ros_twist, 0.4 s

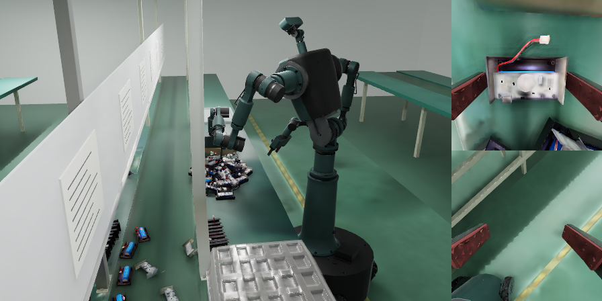R 578 -389 -100, 52 2 -86, -3 -100 -5, 86. L 636 173 30, 16 -20 -97, -78 -63 0, 86. Base. Camera -690 1778 822, 57 -74 -34, -79 -61 0

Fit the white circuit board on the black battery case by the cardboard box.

right_twist: {linear: {x: 0.000, y: 0.000, z: 0.000}, angular: {x: 0.00, y: 0.00, z: 0.00}}
right_gripper: {position: 0.086}
left_twist: {linear: {x: -0.005, y: -0.002, z: 0.018}, angular: {x: 0.00, y: 0.01, z: 0.00}}
left_gripper: {position: 0.086}
cmd_vel: {linear: {x: 0.000, y: 0.000}, angular: {z: 0.000}}
